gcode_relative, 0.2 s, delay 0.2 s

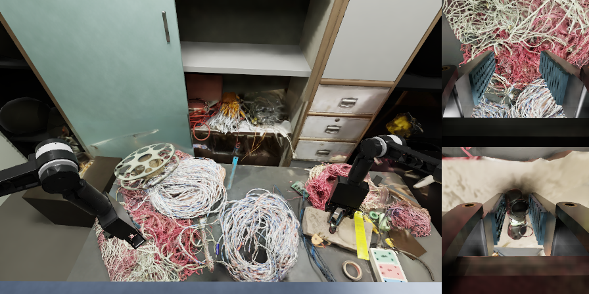R 490 -444 56, -16 0 -99, -37 -93 6, 24. L 380 250 178, 12 -13 -99, 77 64 1, 49. Base. Camera 107 -1 836, 71 0 -70, 0 -100 0

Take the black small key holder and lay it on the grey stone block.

T1 G91 G1 X-0.3 Y-0.2 Z-0.5 A0.0 B0.0 C0.0 S36.0
T2 G91 G1 X0.0 Y0.0 Z0.0 A0.0 B0.0 C0.0 S50.4
